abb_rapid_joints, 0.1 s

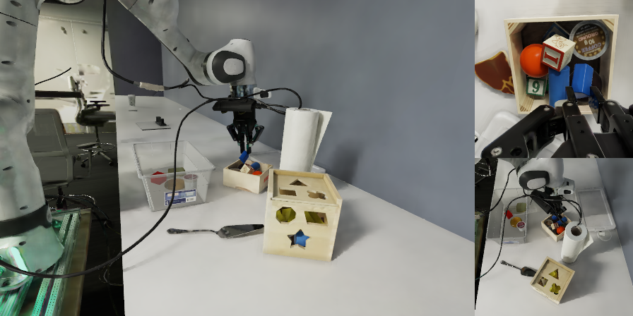R joints 3 12 5 -113 -6 131 -23, 613 79 117, 8 -4 -100, -58 81 -8, 21. Camera 217 -640 351, 43 85 -31, 90 -44 4
MoveAbsJ [3.3,12.4,5.3,-113.2,-6.3,130.5,-22.5], vmax, fine, tool0;
g_MoveTo 20.6;

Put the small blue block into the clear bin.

MoveAbsJ [3.4,11.4,5.4,-111.1,-6.0,126.6,-22.9], vmax, fine, tool0;
g_MoveTo 0.5;
